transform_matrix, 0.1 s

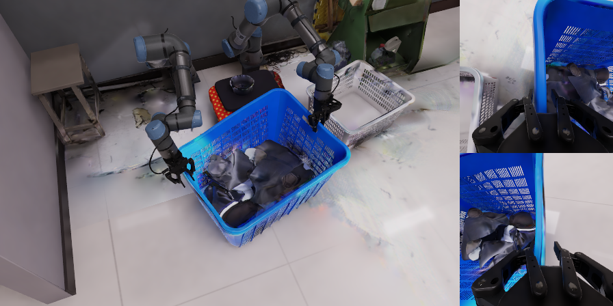R 845 -436 355, 41 23 -88, 23 -96 -14, 45. L 782 258 352, 34 -9 -94, 22 -96 17, 44. Camera 1612 -508 1650, -54 19 -82, 35 94 -1
right matrix: 0.883 0.233 0.408 0.845 0.147 -0.962 0.231 -0.436 0.446 -0.144 -0.883 0.355; gripper: 0.045
left matrix: 0.915 0.220 0.337 0.782 0.263 -0.961 -0.087 0.258 0.305 0.169 -0.937 0.352; gripper: 0.044

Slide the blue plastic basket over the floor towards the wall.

right matrix: 0.885 0.225 0.408 0.843 0.141 -0.964 0.226 -0.443 0.444 -0.143 -0.885 0.352
left matrix: 0.916 0.217 0.338 0.782 0.262 -0.960 -0.095 0.251 0.304 0.175 -0.936 0.353; gripper: 0.045
